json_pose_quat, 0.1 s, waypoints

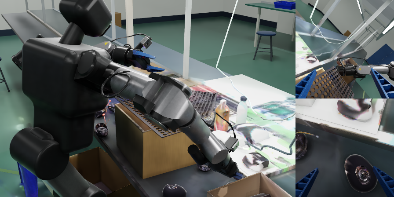R 326 -505 72, 63 6 -77, 3 -100 -5, 100. L 393 -87 414, 14 -99 0, -71 -10 70, 100. Camera -689 -1035 844, 68 63 -38, 68 -73 0
{"right": {"position": [0.326, -0.505, 0.072], "rotation": [0.029, -0.941, -0.008, -0.337], "gripper": 0.100}, "left": {"position": [0.393, -0.087, 0.414], "rotation": [0.631, 0.667, -0.229, 0.322], "gripper": 0.100}}

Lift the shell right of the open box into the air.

{"right": {"position": [0.369, -0.420, 0.076], "rotation": [0.111, -0.905, -0.022, -0.409], "gripper": 0.101}, "left": {"position": [0.393, -0.088, 0.414], "rotation": [0.636, 0.664, -0.231, 0.319], "gripper": 0.101}}
